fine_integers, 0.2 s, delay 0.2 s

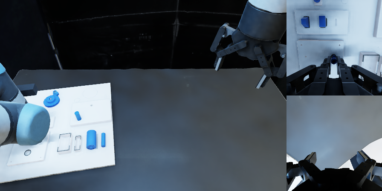R 337 -255 314, 0 1 -100, -67 -74 -1, 85. L 369 312 55, 1 0 -100, 11 -99 0, 12. Camera 22 -30 597, 68 -2 -73, -5 -100 -1
33671,-25498,31411,-29243,11226,-11,8496,36898,31244,5496,-31354,-1787,-172,1158

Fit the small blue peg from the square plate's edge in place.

33667,-25496,31404,-29242,11226,-9,8497,36843,31267,4630,-31347,-1789,-47,256
